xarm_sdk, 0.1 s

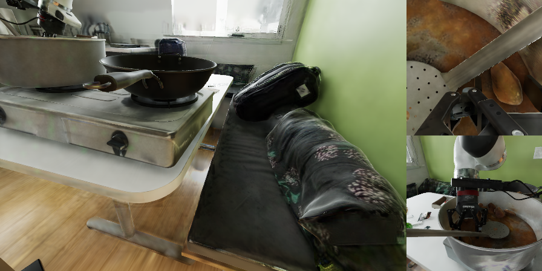R 461 472 197, -38 32 -87, 41 90 15, 57. Camera 259 -478 287, 71 50 -50, 60 -80 5
arm.set_servo_cartesian([461.4, 471.9, 196.7, 170.0, -28.3, 160.1])
arm.set_gripper_position(548)

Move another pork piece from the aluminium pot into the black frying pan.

arm.set_servo_cartesian([470.6, 480.6, 187.0, 173.6, -27.3, 158.6])
arm.set_gripper_position(402)
